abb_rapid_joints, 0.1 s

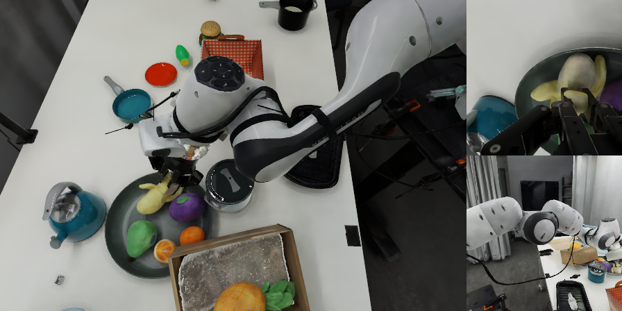R joints -9 68 -2 -51 3 145 -49, 876 -161 78, 41 -7 -91, -55 77 -32, 18. Camera 838 122 677, -19 -41 -89, -90 43 0
MoveAbsJ [-9.3,68.4,-2.1,-50.9,2.9,144.7,-49.1], vmax, fine, tool0;
g_MoveTo 17.6;

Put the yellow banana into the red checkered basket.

MoveAbsJ [-9.3,66.4,-2.1,-53.0,2.9,144.7,-49.1], vmax, fine, tool0;
g_MoveTo 0.0;
